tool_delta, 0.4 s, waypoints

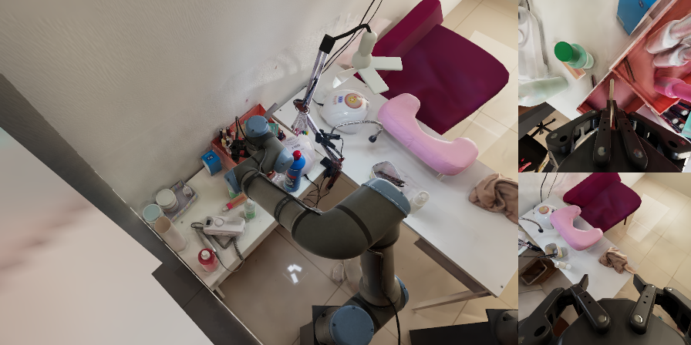R 931 864 415, 1 89 46, 100 0 -3, 87. L -14 1188 626, 0 100 0, 6 0 100, 6. Camera 1281, -1 89 46, 100 1 0

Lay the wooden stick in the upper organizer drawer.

L500499522500500500501
